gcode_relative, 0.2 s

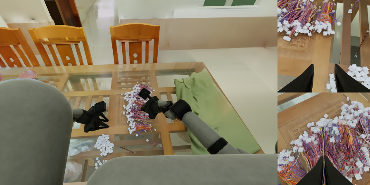R 497 32 70, 39 62 -68, 86 -52 1, 2. L 403 207 88, 13 -70 -70, -98 -18 0, 31. Base. Camera 63 58 654, 69 -1 -73, -2 -100 0

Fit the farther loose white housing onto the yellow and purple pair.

T1 G91 G1 X15.0 Y-1.2 Z3.4 A1.2 B-0.7 C-8.1 S0.0
T2 G91 G1 X-0.7 Y15.4 Z5.7 A0.5 B0.0 C0.2 S32.5
